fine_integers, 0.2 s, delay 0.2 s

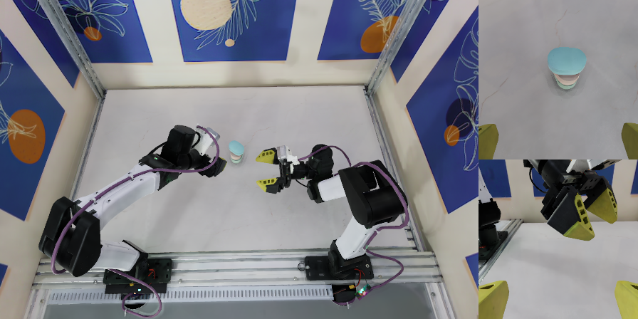R 258 -68 166, 1 100 0, 100 -1 -1, 75. L 327 81 160, 57 -49 -66, -65 -76 0, 86. Camera -179 -9 961, 52 0 -86, -2 -100 -1
25806,-6833,16638,-12198,-12022,-12098,7534,32705,8148,16045,24651,-9066,11204,8570

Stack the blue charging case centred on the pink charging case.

25816,-6830,16648,-12205,-12010,-12087,7628,32406,8264,15852,24677,-9236,11046,8660
